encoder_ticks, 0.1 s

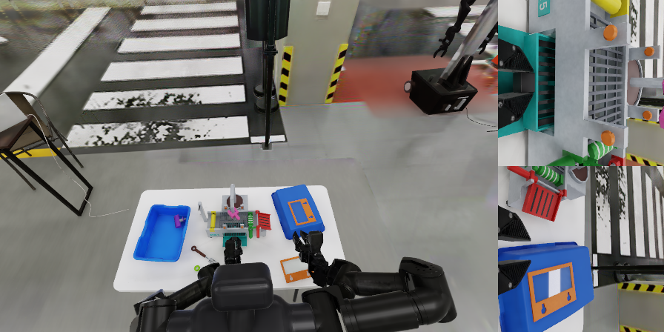R joints 9 -104 41 -148 -79 -26 -46, 377 -264 237, 83 10 -54, 8 -100 -6, 22. L joints -17 31 -63 -105 52 9 59, 444 44 47, 85 -4 -52, -4 -100 2, 24. Camera -77 -35 1304, 64 -1 -77, -5 -100 -2
2151,860,2512,366,1146,1757,1524,22,1858,2401,1333,848,2644,2155,2719,24

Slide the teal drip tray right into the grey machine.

2151,860,2512,366,1146,1757,1524,22,1845,2393,1339,865,2650,2159,2709,0
